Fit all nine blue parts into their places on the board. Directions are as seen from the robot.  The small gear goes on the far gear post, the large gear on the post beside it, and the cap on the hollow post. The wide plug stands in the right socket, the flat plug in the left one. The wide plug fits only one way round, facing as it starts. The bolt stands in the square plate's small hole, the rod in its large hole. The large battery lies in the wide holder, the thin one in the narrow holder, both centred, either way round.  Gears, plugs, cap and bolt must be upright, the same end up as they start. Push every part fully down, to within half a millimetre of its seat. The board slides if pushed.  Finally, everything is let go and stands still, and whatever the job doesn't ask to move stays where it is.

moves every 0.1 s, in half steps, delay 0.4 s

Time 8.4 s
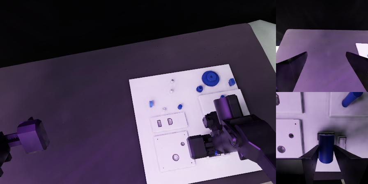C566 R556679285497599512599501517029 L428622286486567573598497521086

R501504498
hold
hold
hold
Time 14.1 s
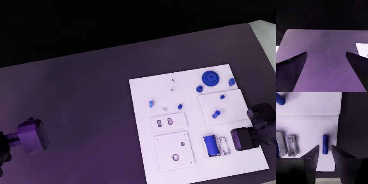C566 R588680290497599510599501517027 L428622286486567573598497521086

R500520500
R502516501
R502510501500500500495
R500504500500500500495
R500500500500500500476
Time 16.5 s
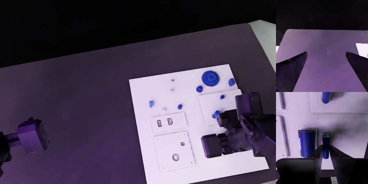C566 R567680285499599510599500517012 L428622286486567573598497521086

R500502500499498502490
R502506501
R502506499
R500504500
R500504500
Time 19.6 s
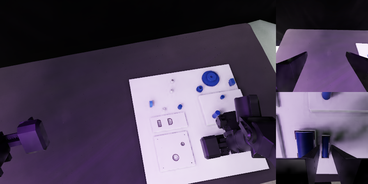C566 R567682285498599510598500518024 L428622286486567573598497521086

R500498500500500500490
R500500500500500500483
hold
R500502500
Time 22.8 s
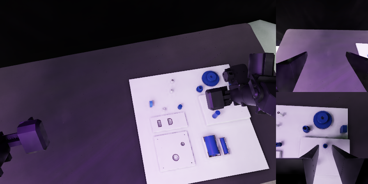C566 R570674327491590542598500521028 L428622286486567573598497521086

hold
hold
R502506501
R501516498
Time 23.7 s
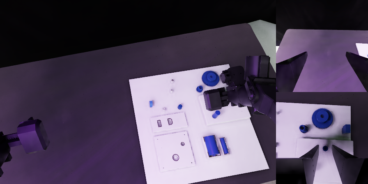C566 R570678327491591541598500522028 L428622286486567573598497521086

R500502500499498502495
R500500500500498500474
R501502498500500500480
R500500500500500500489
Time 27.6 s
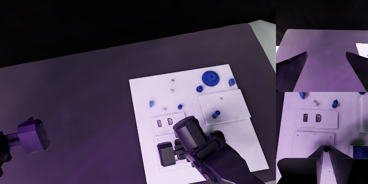C566 R534678287490591541598501522009 L428622286486567573598497521086

R501508498
R501510498
R500510500
R501510498
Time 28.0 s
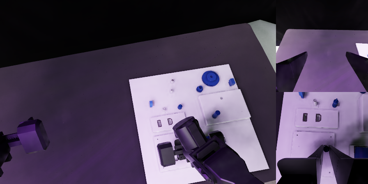C566 R534679287490591541598501522009 L428622286486567573598497521086

R501506498
R501506498
R501506498
R501504498
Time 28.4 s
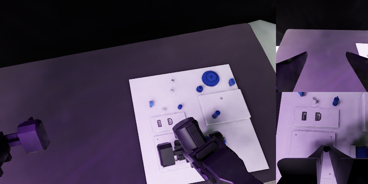C566 R534681287490591541598501522009 L428622286486567573598497521086

R500500500
hold
hold
hold
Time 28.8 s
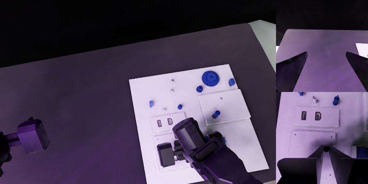C566 R534681287490590542598501522009 L428622286486567573598497521086

hold
R500500500500500500514
R500498500500500500513
R500500500500500500513
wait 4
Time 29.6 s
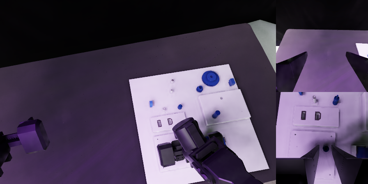C566 R534681287491591541598500522020 L428622286486567573598497521086

hold
R500488500
R500478500
R505454504
R512434508
R546438536498500499510
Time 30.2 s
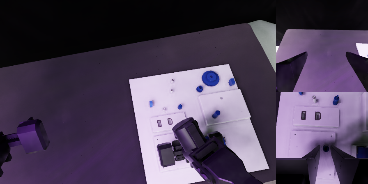C566 R534681287490591541598501522022 L428622286486567573598497521086

R576452561497500497510
R595476576497498497505
R596492579497498497500
R585502567
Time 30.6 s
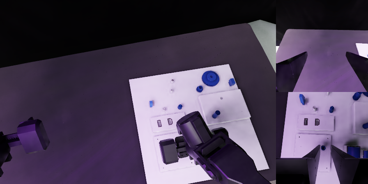C566 R537670290491591541598501521027 L428622286486567573598497521086

R566504554496500499500
R540510534
R525514522
R512514510
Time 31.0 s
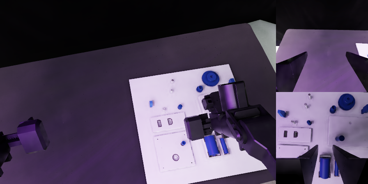C566 R556667305491592538598500522032 L428622286486567573598497521086

R505512505
R499506502
hold
hold
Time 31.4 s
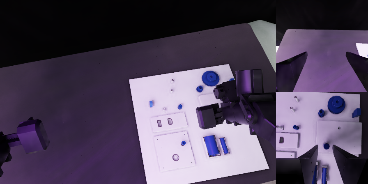C566 R562670310492593537598501521032 L428622286486567573598497521086

hold
hold
R501510498
R500518500
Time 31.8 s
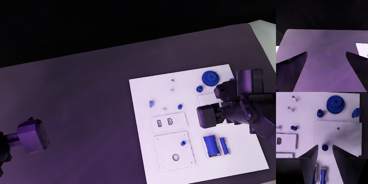C566 R562671310491593537598501521032 L428622286486567573598497521086

R500530500
R499538502
R500536500
R500526500
R500518500
R500512500
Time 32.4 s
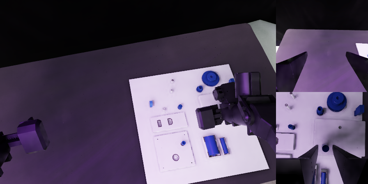C566 R562676310491593536598501521032 L428622286486567573598497521086

R500506500500500500495
R500504500500500500495
R500502500500500500470
R501502498500500500477
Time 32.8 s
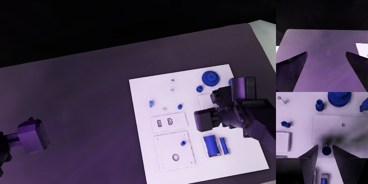C566 R562680310491593536598501521032 L428622286486567573598497521086

R500500500500500500486
R500500500500500500488
R500500500500500500488
R500500500500500500488
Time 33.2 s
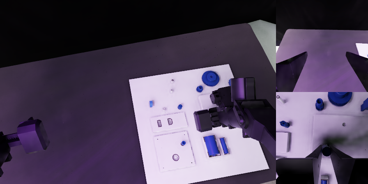C566 R562681310491593536598501521013 L428622286486567573598497521086

R500492500
R499482502
R499472502
R500464500
R469462469
R437462437
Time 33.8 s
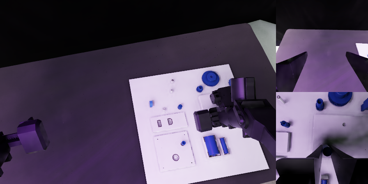C566 R562679310491593536598501521013 L428622286486567573598497521086

R412480413
R407494408
R403502402498500501490
R403502402
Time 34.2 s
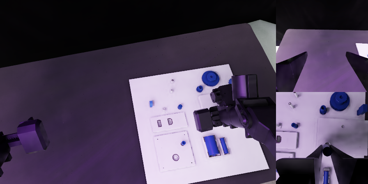C566 R556672305491593537597501522013 L428622286486567573598497521086

R419512419
R433522434
R463526463
R481526480
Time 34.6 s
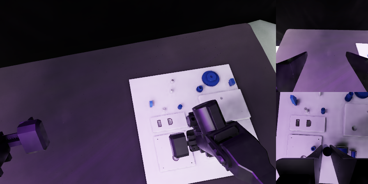C566 R537671286491593536597501523013 L428622286486567573598497521086

R495522495
R497516497
R500508500
hold
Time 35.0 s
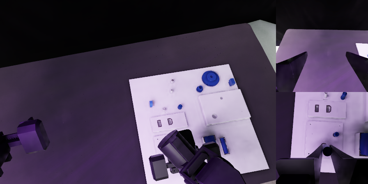C566 R528675277492593537598500522013 L428622286486567573598497521086

hold
hold
R501504498
R501506498
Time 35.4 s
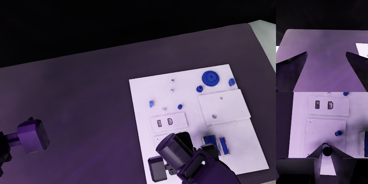C566 R527677277492593537598500522013 L428622286486567573598497521086

R501506498
R500504500
R500504500
R502506501
R500506500
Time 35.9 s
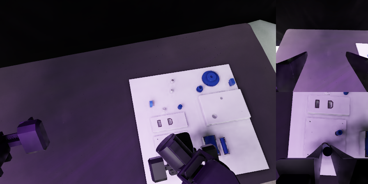C566 R528678276492593537598500522013 L428622286486567573598497521086

R500506500
R500508500
R502508501
R502508501
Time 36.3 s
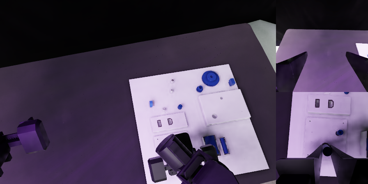C566 R527679276492592537598500522013 L428622286486567573598497521086

R500506500
hold
R500500500
hold
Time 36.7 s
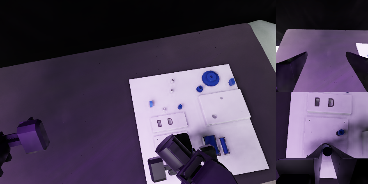C566 R527680277492592537598500522013 L428622286486567573598497521086

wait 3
R500498500500500500514
R500498500500500500514
R499498502502500501513
hold
hold
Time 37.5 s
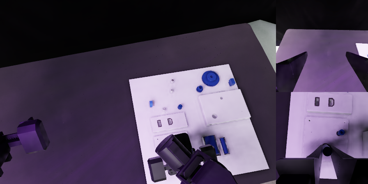C566 R527681277492592537598500522013 L428622286486567573598497521086

hold
hold
hold
R500488500
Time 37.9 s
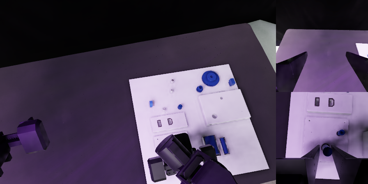C566 R527681277492592537598500522026 L428622286486567573598497521086

R501476498
R508448508
R516428517
R548446557
R576476592504500501500
R590492610
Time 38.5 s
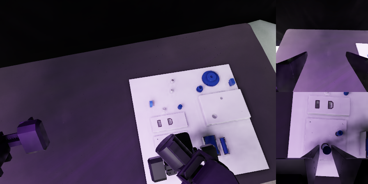C566 R528676277492592538598500521026 L428622286486567573598497521086

R588496610504500499500
R590498608504502499500
R590498608
R590496610504502501500
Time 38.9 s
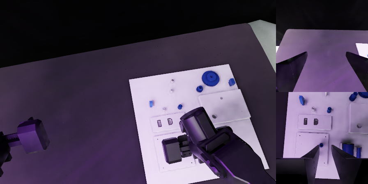C566 R541668293491592539598500521026 L428622286486567573598497521086

R590496610
R590496608504500499500
R590494608504500499500
R577508594504502501500
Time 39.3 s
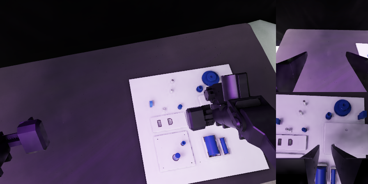C566 R559669314492591540598500520026 L428622286486567573598497521086

R565520580
R537532548
R520530526
R504526509
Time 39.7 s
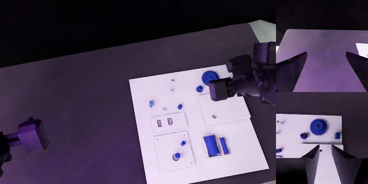C566 R576669336492590543598500519026 L428622286486567573598497521086

R501520504
R500508500
hold
hold
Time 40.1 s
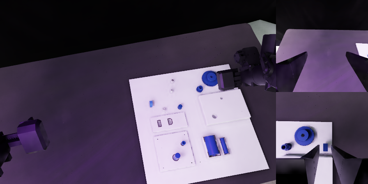C566 R581675342491590542598501519026 L428622286486567573598497521086

hold
hold
hold
hold
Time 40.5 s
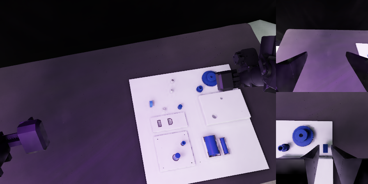C566 R581676342491590542598501519026 L428622286486567573598497521086

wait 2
R500510500502500499500
R500516500
R500522500
R501522502
R499520502
R500514500
R500506500
hold
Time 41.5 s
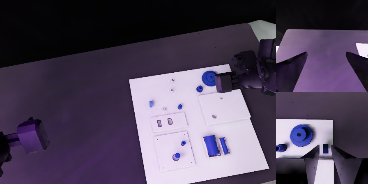C566 R581680342491590543598501519026 L428622286486567573598497521086

R500502500500502500474
R500502500500502500474
R502500501500500500488
R500500500500500500491
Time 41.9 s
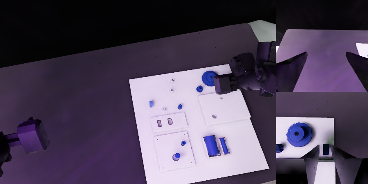C566 R581682342491590543598501519026 L428622286486567573598497521086

R500502500500500500491
R500500500500500500491
hold
R500490500
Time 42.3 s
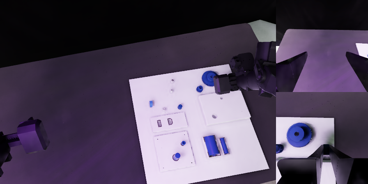C566 R581682342492590544598500518009 L428622286486567573598497521086

R500480500
R482464489
R463454477
R428470455
R401488439
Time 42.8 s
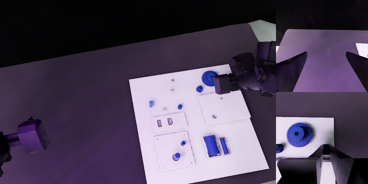C566 R581680342491590543598501518009 L428622286486567573598497521086

R388502431
R391502430499502502491
R391502430
R388500431
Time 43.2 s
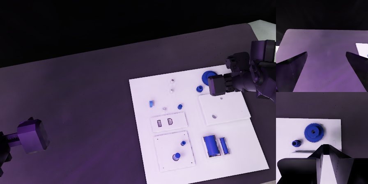C566 R568674334492590543598500519009 L428622286486567573598497521086

R390502432
R392502432
R412506442499502502491
R429510455
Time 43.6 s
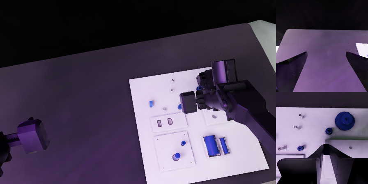C566 R546674320492590543598500518009 L428622286486567573598497521086

R459516474
R475520485
R491518493
R496514499
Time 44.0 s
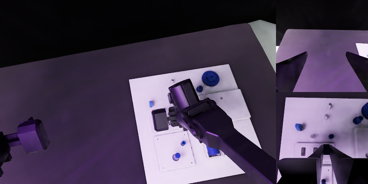C566 R528675308492590544599500517009 L428622286486567573598497521086

R500508500
R502504501
hold
hold
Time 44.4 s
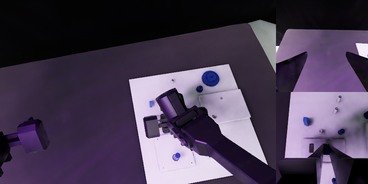C566 R524678306492589544598500517009 L428622286486567573598497521086

R501500498
R501502498
R501504498
R500504500
R500506500
R500506500
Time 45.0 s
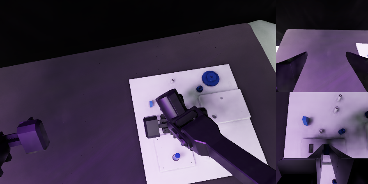C566 R525679306492590544598500517009 L428622286486567573598497521086

R500508500
R500506500
R501508498
R501508498
